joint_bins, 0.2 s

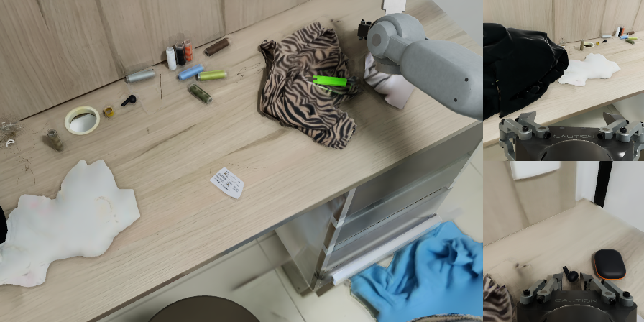R joints 14 41 -63 48 116 -15 34, 731 -596 18, 59 -44 -68, -60 -80 -1, 27. L joints 138 -49 -111 -122 -58 29 47, 296 440 204, 74 -33 -59, -40 -92 2, 101. Camera 85 102 977, 44 -24 -87, -48 -88 0

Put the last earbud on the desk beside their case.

135 123 128 136 127 120 131 68 128 128 128 128 128 128 128 255
